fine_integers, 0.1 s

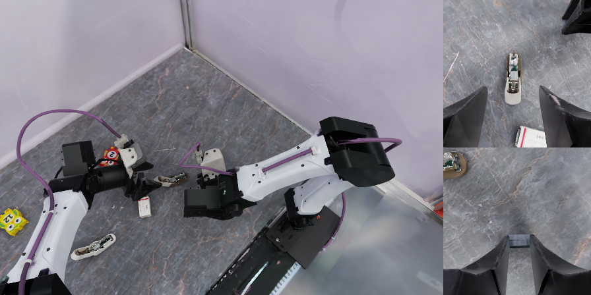R 213 -196 39, 60 -34 -72, -44 -89 6, 24. L 345 -94 105, -28 -87 -41, -95 30 0, 58. Camera -1 8 805, 34 -36 -87, -72 -70 1
21350,-19627,3909,26636,-5924,10419,2392,34524,-9448,10522,12314,-16837,7978,5759

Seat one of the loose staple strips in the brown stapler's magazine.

22383,-19983,4508,24126,-6514,14013,1782,34511,-9434,10493,12339,-16841,7964,5802
